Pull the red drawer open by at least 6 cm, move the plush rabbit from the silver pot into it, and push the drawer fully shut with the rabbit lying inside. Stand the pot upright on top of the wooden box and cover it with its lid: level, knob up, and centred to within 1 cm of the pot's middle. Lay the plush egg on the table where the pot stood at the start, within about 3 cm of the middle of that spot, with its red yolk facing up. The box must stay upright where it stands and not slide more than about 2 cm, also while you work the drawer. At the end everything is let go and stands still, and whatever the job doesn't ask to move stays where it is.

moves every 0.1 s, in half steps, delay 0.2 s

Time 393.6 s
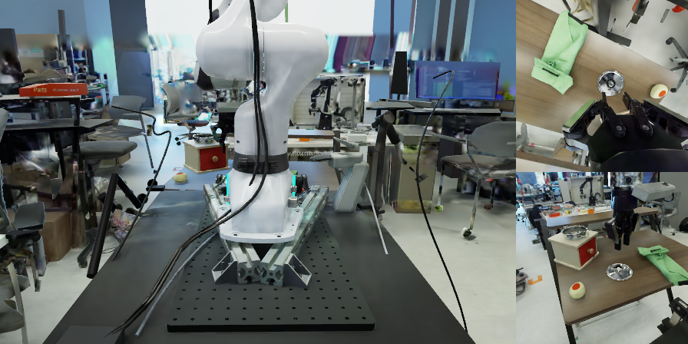C516 R479581589500600499405500469039e504441502

R487570511503510499500
R493544512504508497500
R498524512504508497500
R502510513504508497500
R504504509504508497500
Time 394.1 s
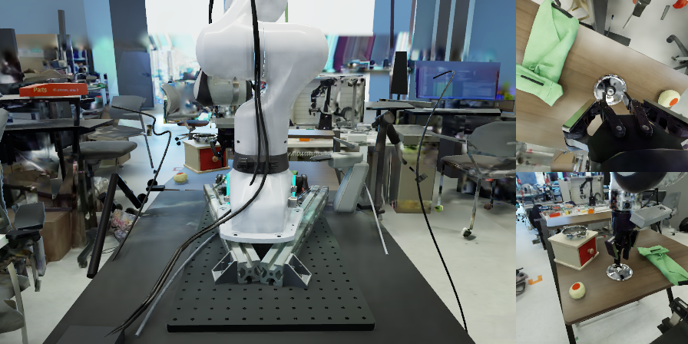C516 R478595587499600499404499471039e503448508

R503504506504508497500
R504504505504506497500
R503504504504506497500
R502504501
hold
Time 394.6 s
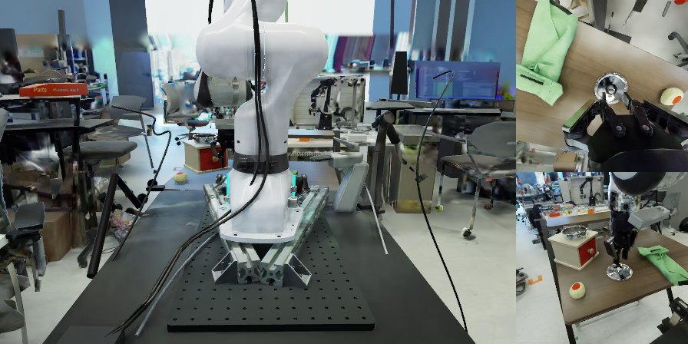C516 R478595588499600499404499473039e502449508

hold
hold
R502500497
R502500497
R500500496
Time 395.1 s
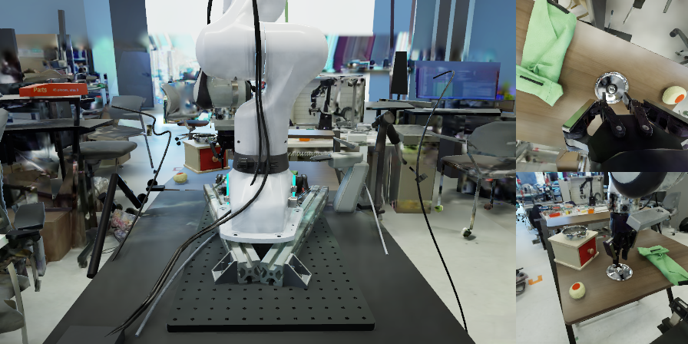C516 R478596589500600501403500475039e501449509

R500500496
hold
hold
hold
hold
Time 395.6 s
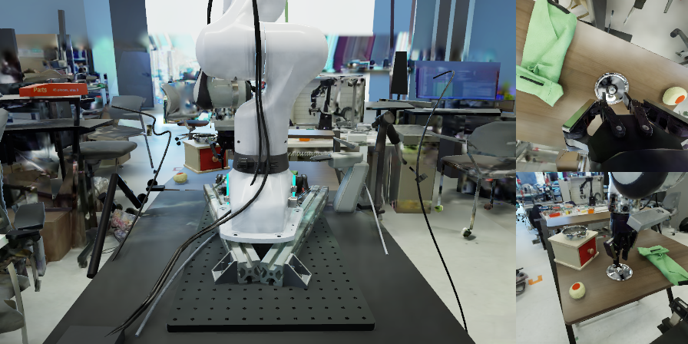C516 R478596588500600501403500475039e501449509

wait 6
R500512500
R500526500
R500528500
R499536502
R501538503
R502538505
R501536507
R500532509
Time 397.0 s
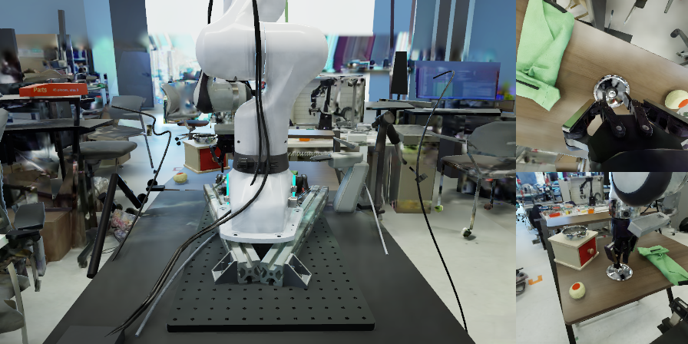C516 R478599587500600501403500475039e501451510

R499530511
R499528513
R498528515
R497524517
R497518517
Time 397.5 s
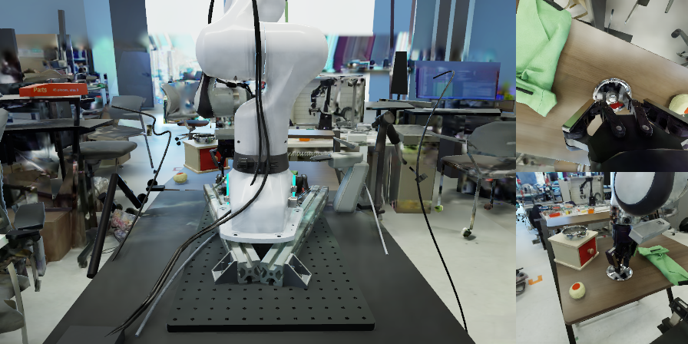C516 R478603586500600500403500475039e501453511

R497516517
R497512517
R497512517501500498461
R497512517501500498461
R499512513500498500463
